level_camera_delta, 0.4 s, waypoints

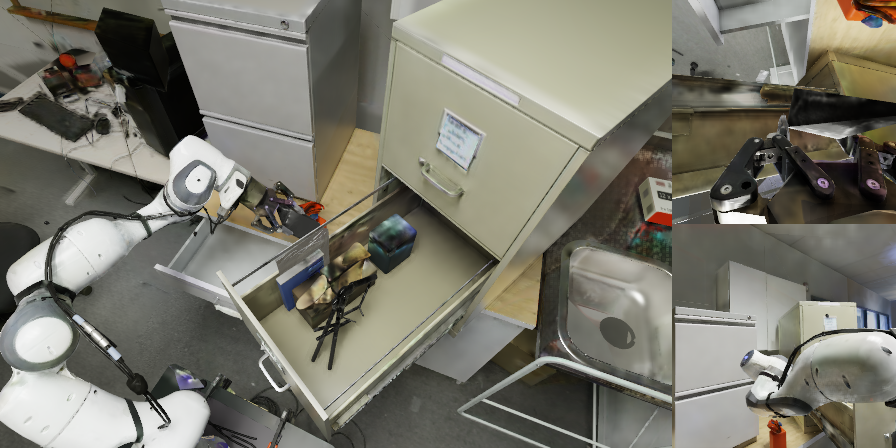R -117 846 606, 75 63 -21, 42 -20 89, 54. Camera 1105, 0 81 58, 100 1 0

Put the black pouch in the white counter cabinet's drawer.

R477667489485503498461
